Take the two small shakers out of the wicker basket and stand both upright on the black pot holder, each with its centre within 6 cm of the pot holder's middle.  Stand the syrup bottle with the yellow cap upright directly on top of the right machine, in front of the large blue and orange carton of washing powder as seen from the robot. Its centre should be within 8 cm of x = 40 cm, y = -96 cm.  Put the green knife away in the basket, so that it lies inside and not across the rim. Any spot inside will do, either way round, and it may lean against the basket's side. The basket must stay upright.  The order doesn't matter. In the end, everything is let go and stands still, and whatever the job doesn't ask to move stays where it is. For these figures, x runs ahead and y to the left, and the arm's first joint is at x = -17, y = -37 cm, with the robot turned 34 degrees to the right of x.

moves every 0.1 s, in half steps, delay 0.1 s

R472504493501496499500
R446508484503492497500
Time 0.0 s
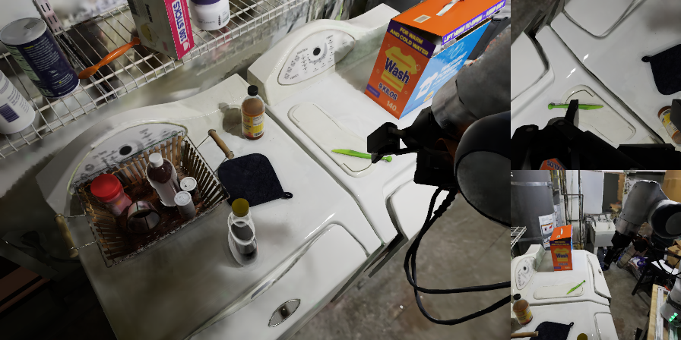C556 R564620332492597523401489509083e619552208

R404512473504486496500
R373514466507482496500
R351516461507478496500
R342516461507478496500
R342514464507478496500
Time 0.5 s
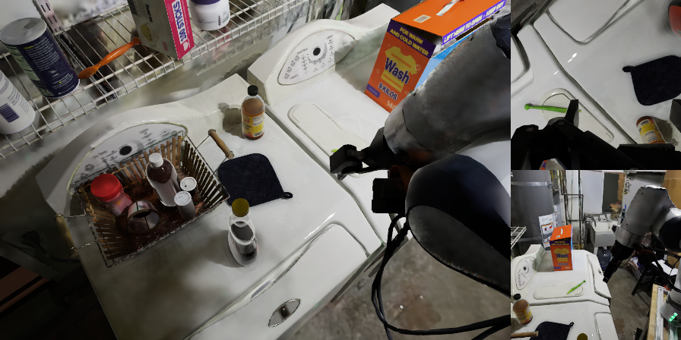C556 R544624325492596526400493496083e617552210

R342514466509478495500
R343514468509476495500
R340514468509476495500
R342514469507476496500
R343514471506478498500
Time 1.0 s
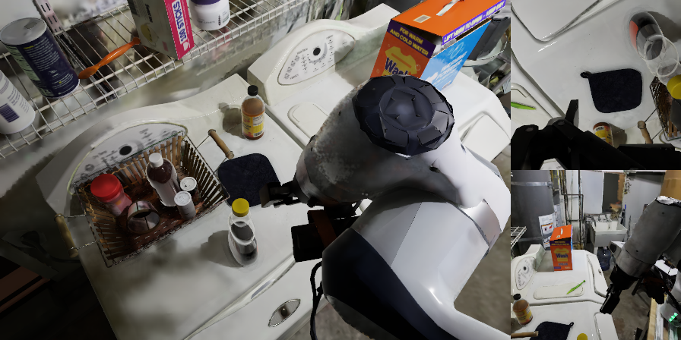C556 R516628316492595531402499480083e612550219

R362512480504482499500
R380508489504484499500
R419502499501490501500
R450496507
R475492511
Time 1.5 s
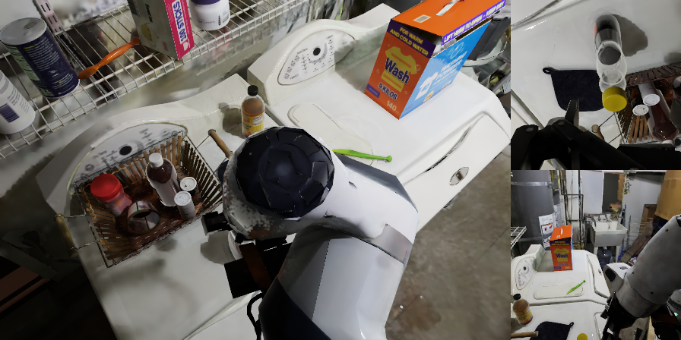C556 R497631312491594533405501470083e607548230

R485490510
R490490509
R491492505
R494494505
R497496503
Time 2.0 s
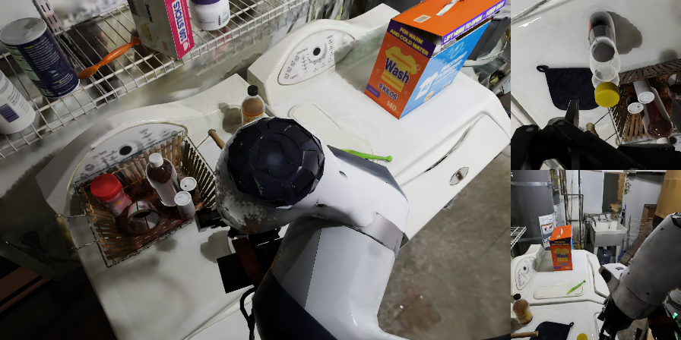C556 R496630313490594533405500470083e606548233

hold
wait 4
R506520510500492500500
R511540522500484500500
R513570536500476500500
R516592545500470497500
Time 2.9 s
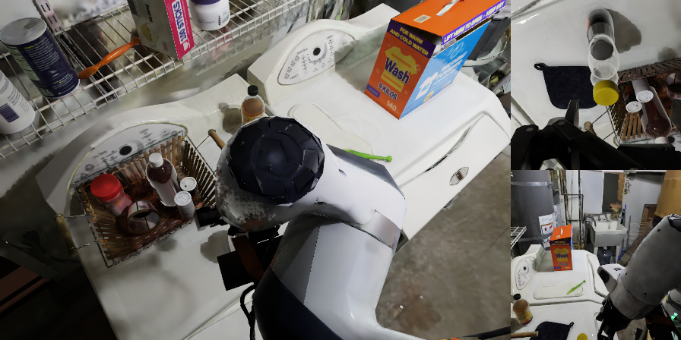C556 R496633315488594533406500466083e605548236

R512602543500474497500
R503602537499478499500
R494596529499484501500
R486590523499488501500
R482578516499494501500
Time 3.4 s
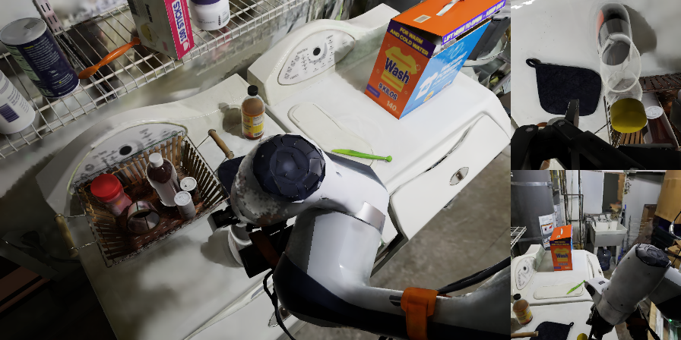C556 R497650323486594532410502455083e604549248

R482566510
R486542505
R489520502
R492506499
R496500498
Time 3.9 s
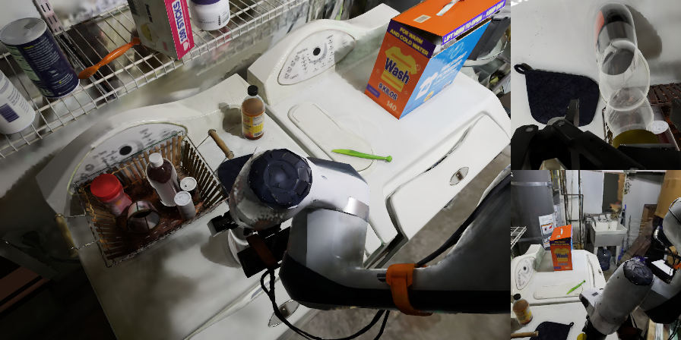C556 R495658325485594531411501454083e604551259

hold
hold
hold
hold
hold
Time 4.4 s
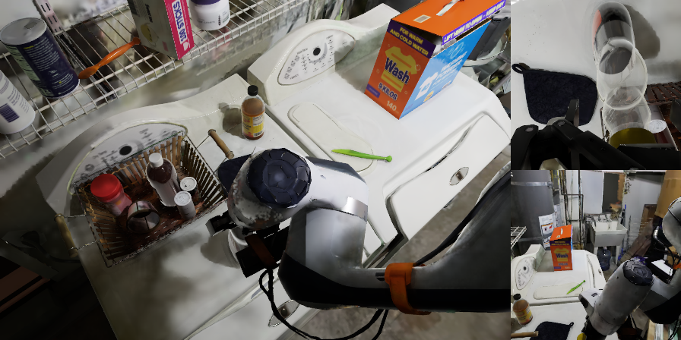C556 R494658324484594531411500454083e603551259

hold
hold
hold
hold
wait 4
R503500500500500500460
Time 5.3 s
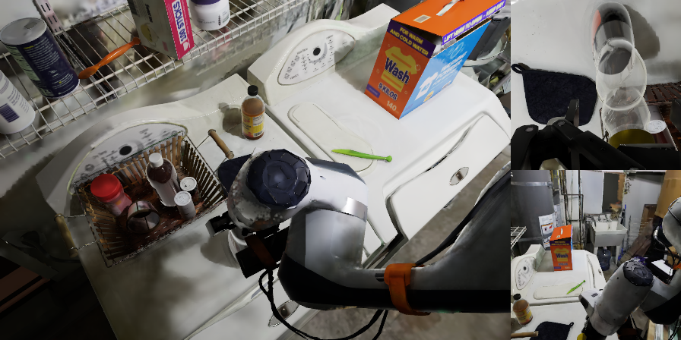C556 R494658324484594531411500454083e603551259

R503500500500500500460
R501500501500500500460
R500500500500500500460
R500500500500500500460
R500500500500500500460
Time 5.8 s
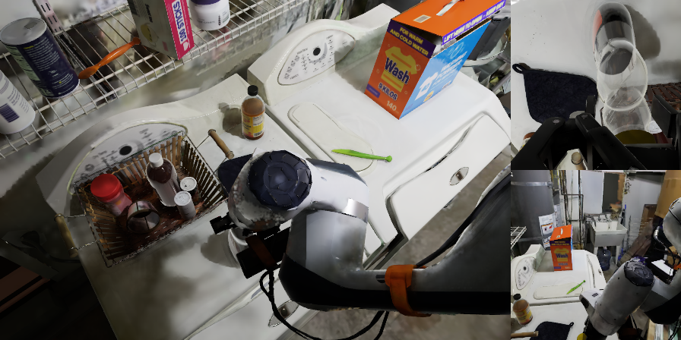C556 R495658324485594531411501454045e603551259

R500500500500500500460
R500500500500500500464
R500502500500500500466
R500502500500500500466
R500502500500500500466
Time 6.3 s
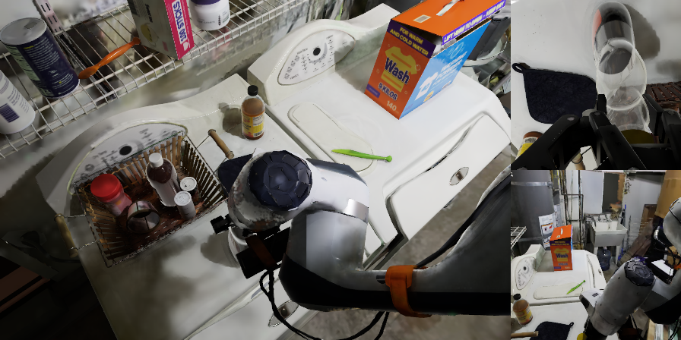C556 R495658324484594531411500454035e604550257

R500502500
R500502500
R501502501
R503502500
R503474500
R504446502
R528416513500502500490
R548386524
R588388545504504499490
R621404558506506498490
R648430567507508496490
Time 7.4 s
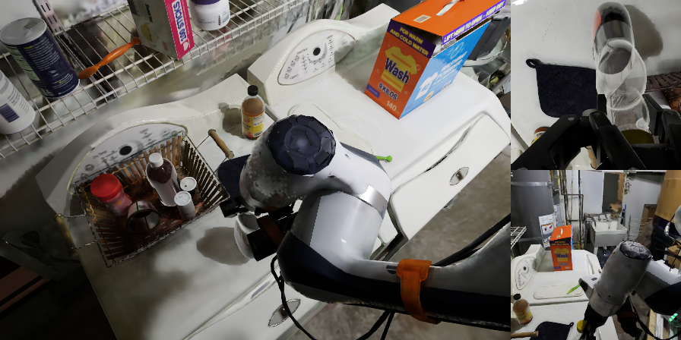C556 R503646329484594529409498458035e606548246

R662448571504508496490
R662460571503506497490
R656464570501506499490
R650466570503506500490
R643466571503506500490
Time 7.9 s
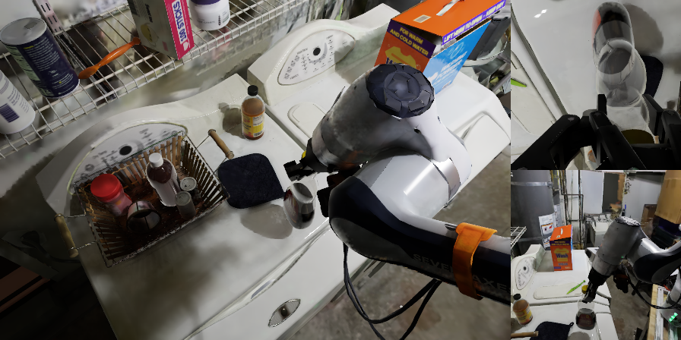C556 R535641345489594532406500466035e610547234

R640468574501504501490
R637468579501504501490
R634472584501504501490
R631474587501504501490
R626476591500504503490
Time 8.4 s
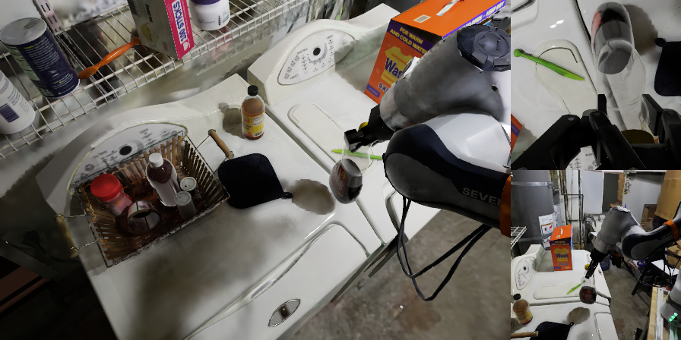C556 R564639360492594534404501473035e613547234

R622480598500504503490
R617482608500504503490
R615482617500504503490
R614484626500502503490
R615486633500502503490
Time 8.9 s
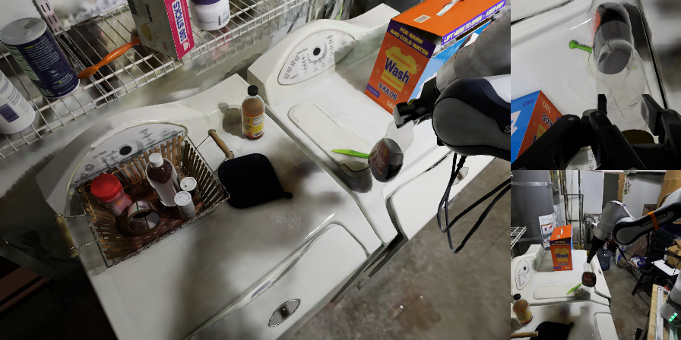C556 R591638376494594534402501481035e616547242

R616488637499502501490
R616492640500502500490
R613494643500502500490
R615496644499502501490
R613496648497504500490
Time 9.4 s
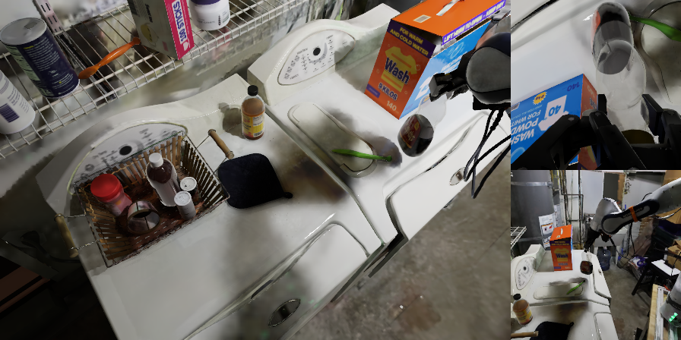C556 R616638396496593536401501488035e621549259

R614496650497504500490
R613498654499504501490
R611502655499502501490
R611508655499502501490
R608516655499502501490
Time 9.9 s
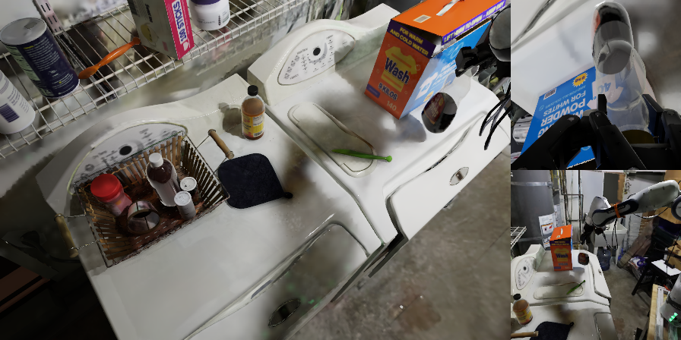C556 R639639418499594535400501495035e628557278

R587538634
R568560613499498501490
R538564582
R517556555
R503538537
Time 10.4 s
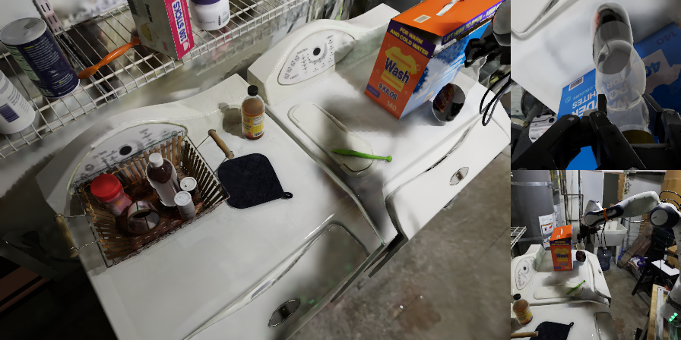C556 R651650434500594534400501499035e634569294

R500522527501494501490
R500514524503494500490
R499514523504494499490
R499510523504494499490
R499510520503494500490
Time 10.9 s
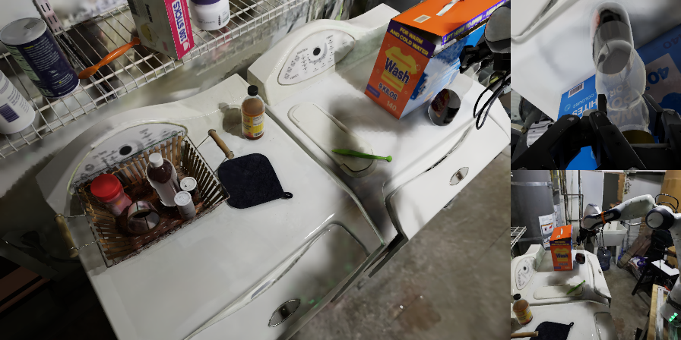C556 R652654435500594534400500499035e635572297

R497510518503494500490
R496510517503494500490
R496510517503494500490
R496510517503494500490
R498510515
R498510513
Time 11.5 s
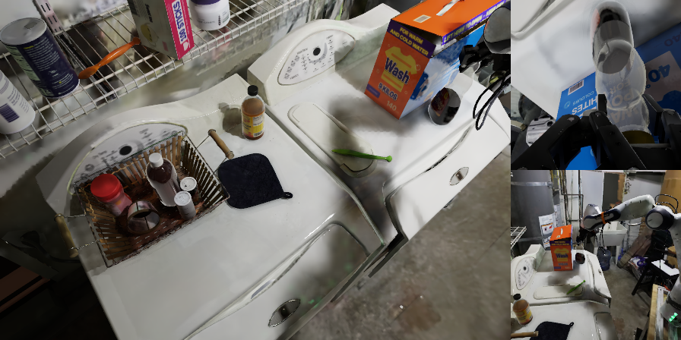C556 R652654436500594535400501498035e635572297

R497510511
R498510510
R498510507
R498510504
R500510500
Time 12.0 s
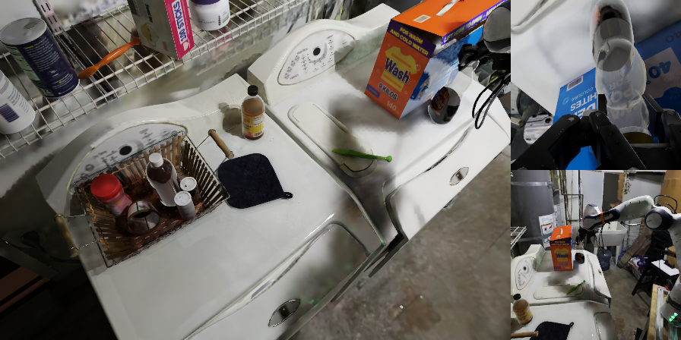C556 R652654437500593536400501496035e635573298

R500510497
R499512496
R499512496
R499512496497500503534
R499510496497500503534
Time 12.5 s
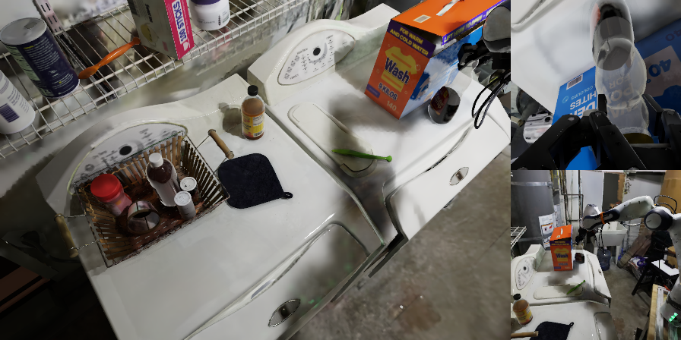C556 R652654438500593536400501496035e635573298

R500512494497500503534
R499506496499500501527
R499496496499500501518
R498494494499500501510
R498496494
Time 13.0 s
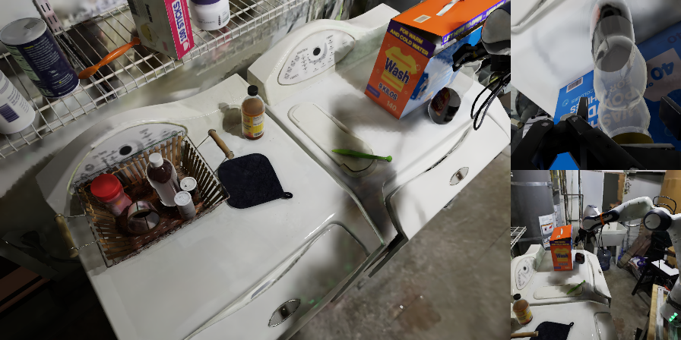C556 R652656438499594535400501496069e636574299

R498496494
R499496493
R499496493
R499496493
R499496493
R500496494
R500496494
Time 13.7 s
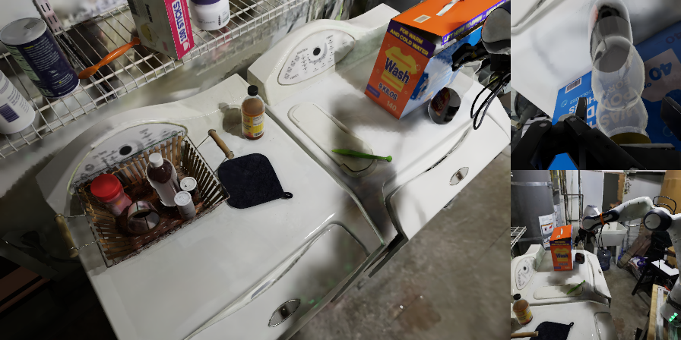C556 R651656438499594535400500496069e635574298

R501464486
R502434475
R495402459
R490382447
R467382430
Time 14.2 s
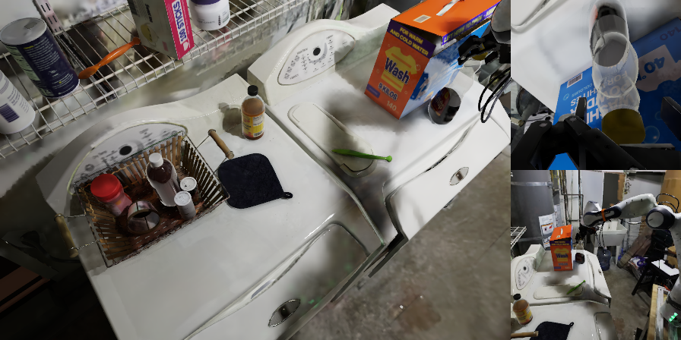C556 R651644435499594535400500496069e634569294

R450390416
R415422404499498499500
R390450397
R366490397499500499500
R353516398
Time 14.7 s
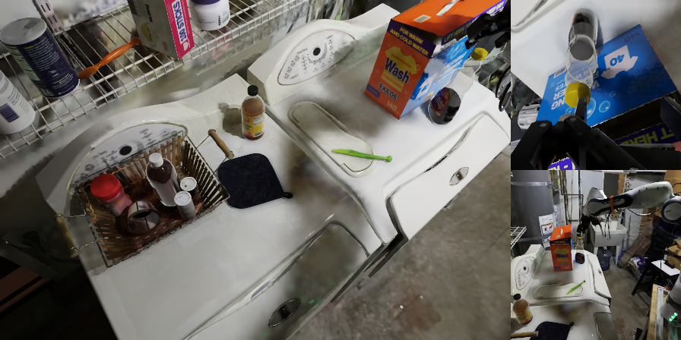C556 R636627421497594534400499492069e629558281

R350532403501502499500
R354538408
R358538412504504496500
R359534414506504495500
R361532415506502495500
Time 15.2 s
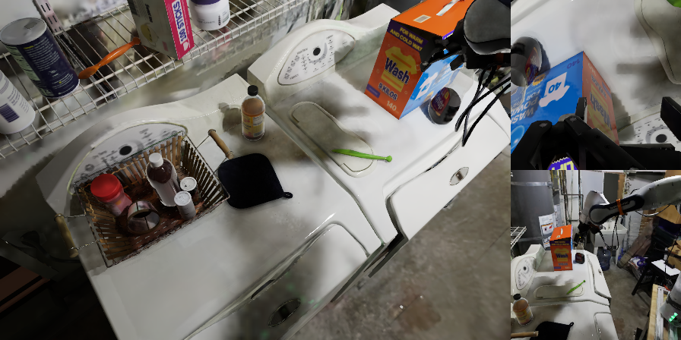C556 R605633406494595532401498489069e621552268

R360530418506502495500
R360528421506502495500
R360528426507502496500
R357528429507502496500
R357528432509502498500
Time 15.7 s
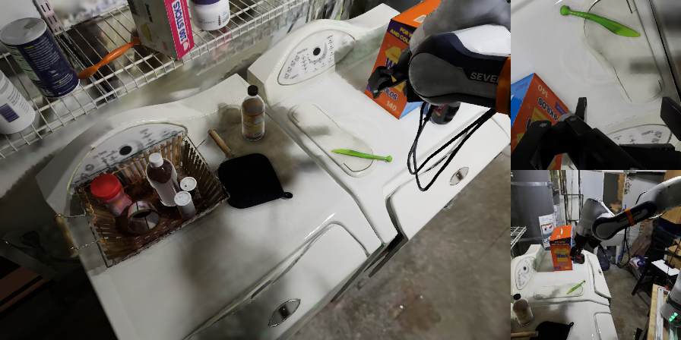C556 R575639390495595531401499487069e616550261

R355526433509502498500
R355526436509502498500
R354526437507502499500
R349528441508500501500
R345532445507500502506
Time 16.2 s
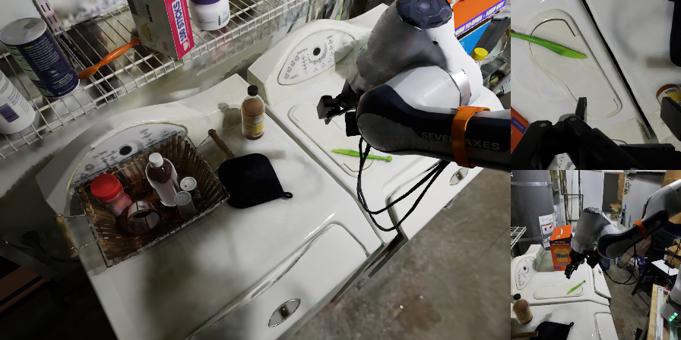C556 R546643376496595532401501485069e611550260

R342536448507500502506
R337536452505500503505
R331534457
R328534460504500504500
R328534460
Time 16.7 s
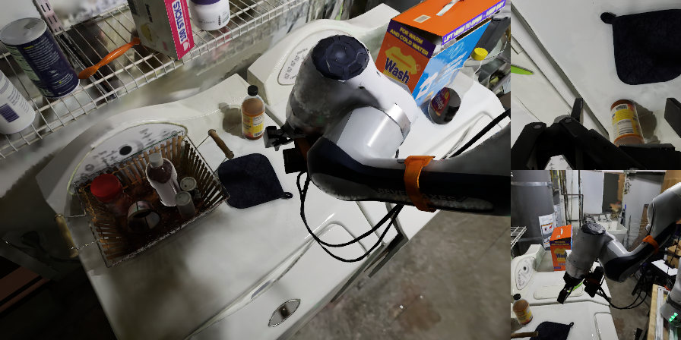C556 R518649362495594534402501482075e605552264

R327536458501500501500
R324536458
R321536458501500501505
R320538459501500501505
R321540461503500503506
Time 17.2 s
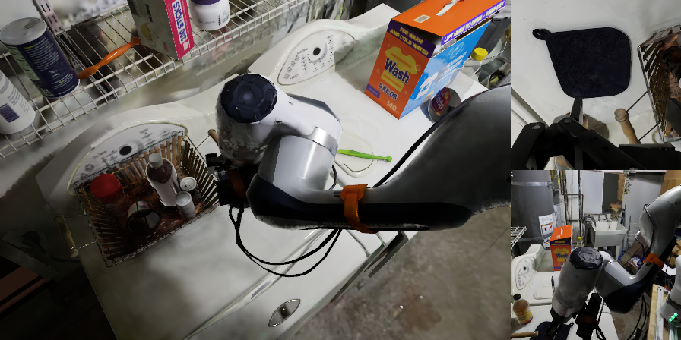C556 R488654350494594533402501479080e593560273

R321542464
R340540471
R358536479503504500500
R401526497
R438518512504504502500
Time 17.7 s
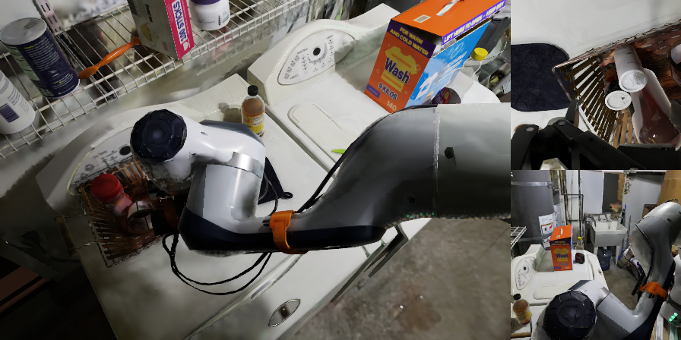C556 R463660339493595531403501477082e579571278

R465512521505504503500
R480508523507504502500
R486506518507504502500
R487506512506504500500
R487506506
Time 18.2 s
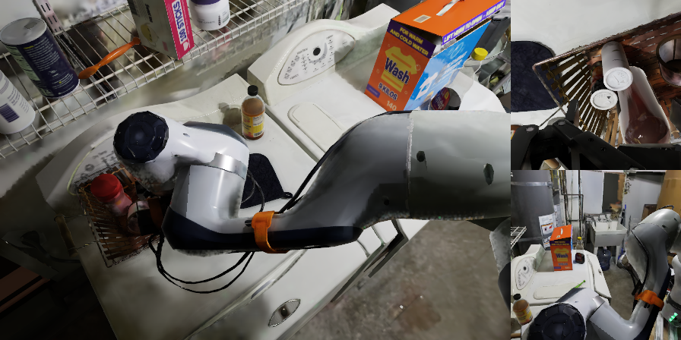C556 R460660342493594532402500478082e575575280

R489506502
R493504501
hold
hold
R504498502
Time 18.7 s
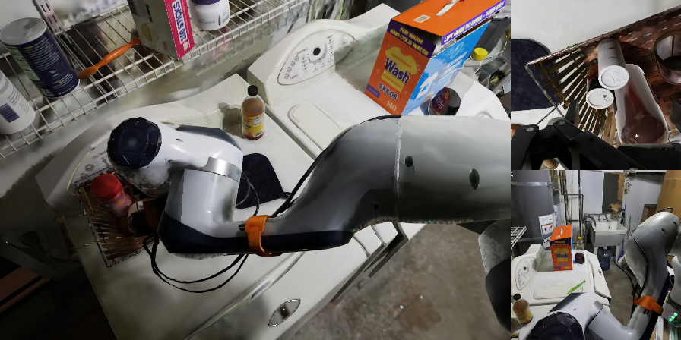C556 R458661342493594534402500479082e574576280

R503498500
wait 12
R500520506500504500500
R496542514500508500500
R490572522500512500500
R486594529501514501500
R478598530503512503500
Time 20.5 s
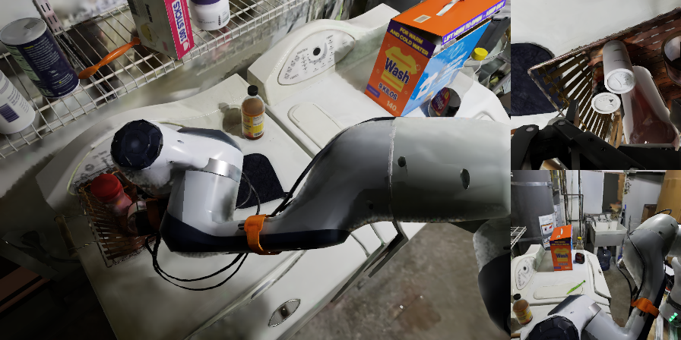C556 R460668344496594533401502484082e572579281

R473592527503508503500
R473578521502504506500
R475564520502502506500
R478552517502502506500
R479546516504502504500
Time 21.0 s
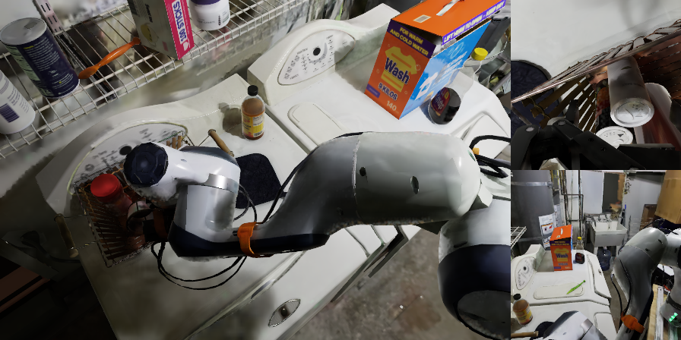C556 R459683346498595533401502487082e568586284

R479532513504502504500
R480520510504500504500
R480510507504500504500
R481506509504500504500
R481504509504500504500
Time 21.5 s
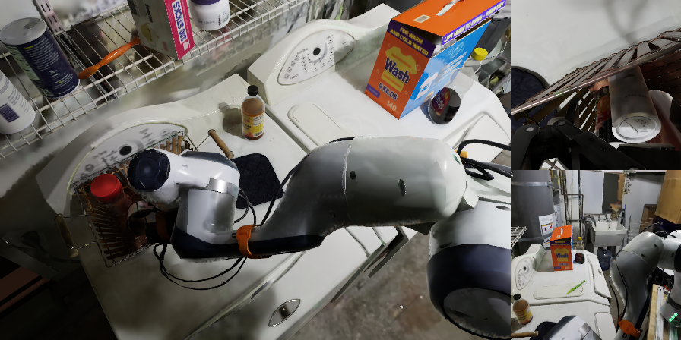C556 R459686347498594533401502487082e567588284

R484506509504500504500
R485508508
R490506504
R494504502
hold
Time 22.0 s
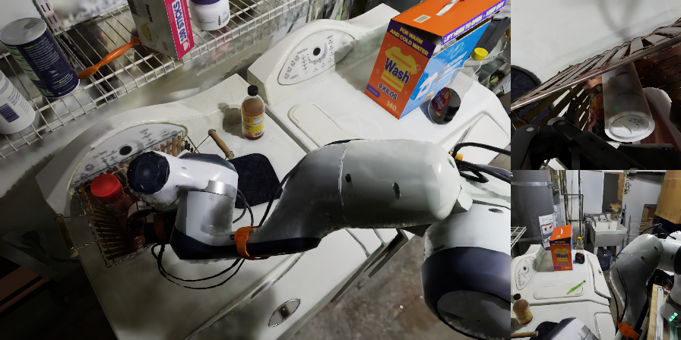C556 R457687348496594534401501487082e566589284

hold
hold
hold
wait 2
R501500499500500500460
R501500499500500500460
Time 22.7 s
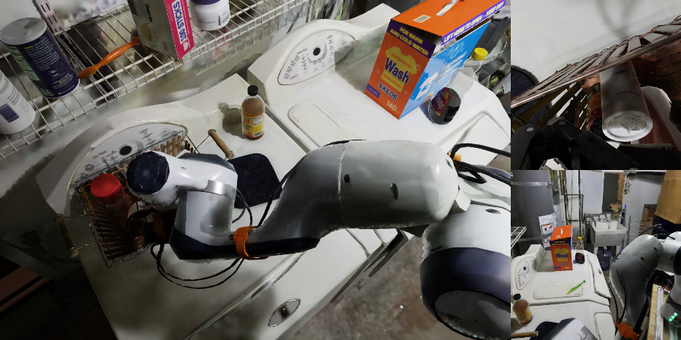C556 R457687348496594534401500487080e566590284

R501500499500500500460
R501500499500500500460
R501500499500500500460
R501500499500500500460
R501500499500500500460
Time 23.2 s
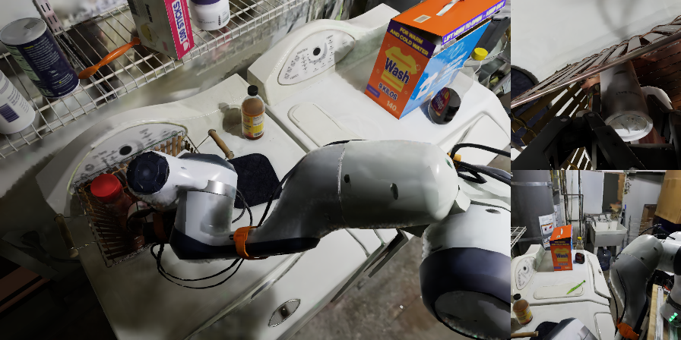C556 R457687348496594534401500487041e566590284

R501500499500500500460
R501500499500500500460
R501500499500500500461
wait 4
R500474494
R501448492
R505414485500498500490
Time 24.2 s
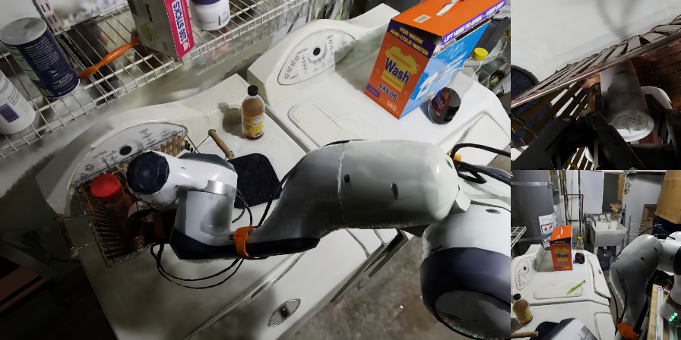C556 R456686348495594535401500487040e567588284

R511388479499494499490
R536374474497486497490
R557372468496476496490
R595388469495462494490
R625402469495450494490
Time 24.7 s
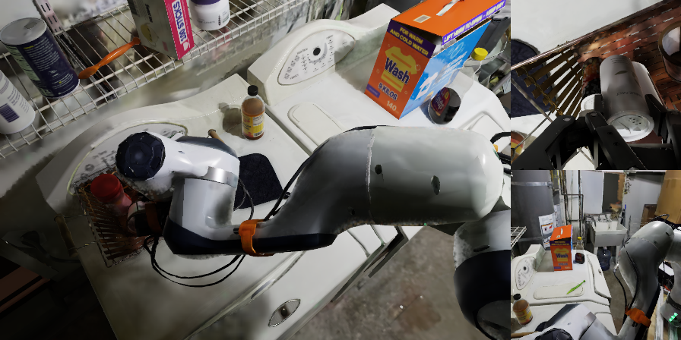C556 R458666346491593536402499479040e574578281

R646430472495438494490
R660454473498432494490
R660476478499430496490
R654490484500430497490
R633500505502430496490
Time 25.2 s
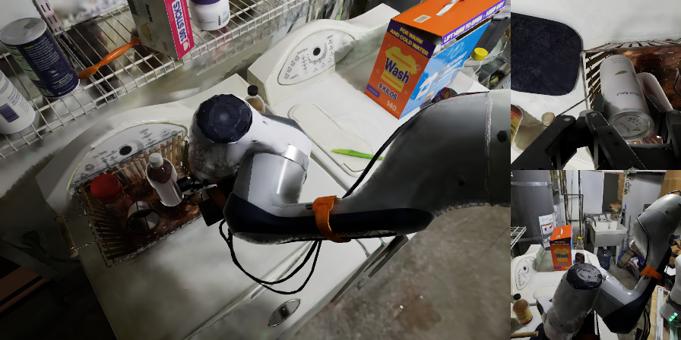C556 R481658345479594527418499443040e593562277

R613506525503428497490
R582514556503428500490
R553522578501428501490
R528530604501428504490
R503538621500426506490
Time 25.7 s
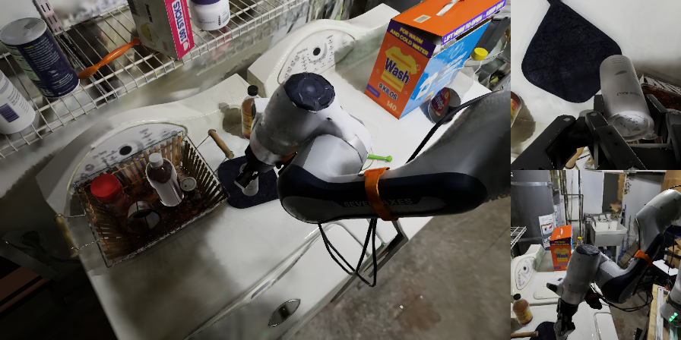C556 R501664356474595519449503414040e604560280

R484544632497426508490
R477548640494426508490
R470562623494438508490
R467574607494450508490
R463568573495466507490
